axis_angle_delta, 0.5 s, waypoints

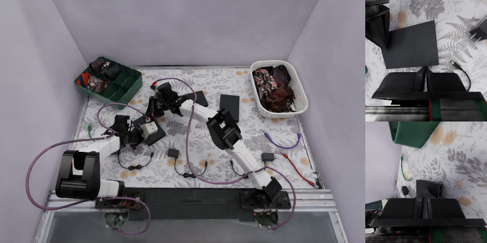R 399 225 40, 16 84 -52, 42 -54 -73, 0. L 273 229 19, 43 -48 -76, -86 -48 -18, 0. Camera -188 19 950, 52 2 -85, 0 -100 -2

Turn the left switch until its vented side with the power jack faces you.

right position: 0.2 3.6 -3.1; rotation: 0.13 -0.99 0.01 7.2
left position: 0.4 -3.0 -0.1; rotation: 0.29 -0.72 0.63 5.1
